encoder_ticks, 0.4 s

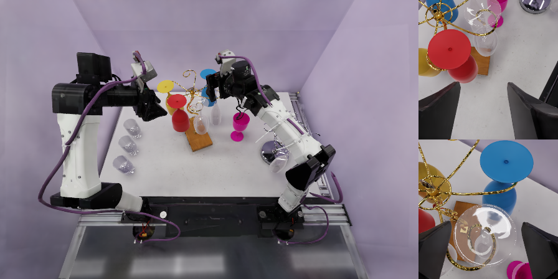R joints 32 103 111 -30 0 1, 439 -18 355, 78 52 -36, 55 -84 -2, 85. L joints -5 87 124 -81 46 34, 282 174 423, 44 -76 -47, -86 -51 0, 57. Camera -110 11 858, 51 0 -86, 0 -100 0
2418,3220,3313,1705,2044,2059,85,1994,3033,3461,1127,2574,2430,57

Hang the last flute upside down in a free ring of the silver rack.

2418,3221,3314,1705,2044,2059,82,1994,3033,3461,1127,2574,2429,57
